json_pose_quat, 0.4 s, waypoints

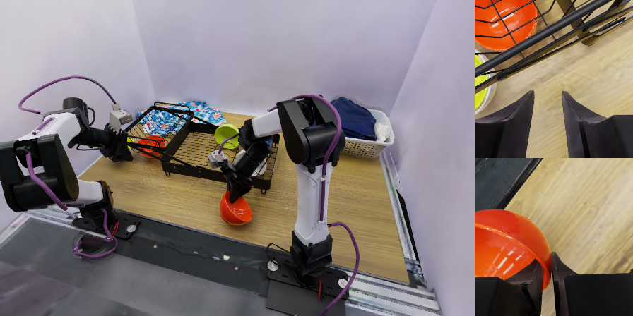R 159 -50 54, -57 50 -65, 74 66 -14, 10. L 203 330 115, 67 -37 -64, -48 -88 0, 34. Camera -330 -207 652, 74 20 -65, 27 -96 0
{"right": {"position": [0.159, -0.050, 0.054], "rotation": [0.401, -0.400, -0.817, -0.111], "gripper": 0.010}, "left": {"position": [0.203, 0.330, 0.115], "rotation": [0.107, 0.877, -0.223, 0.412], "gripper": 0.034}}

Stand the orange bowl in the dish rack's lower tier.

{"right": {"position": [0.173, -0.044, 0.132], "rotation": [0.359, -0.417, -0.822, -0.146], "gripper": 0.000}, "left": {"position": [0.204, 0.330, 0.115]}}
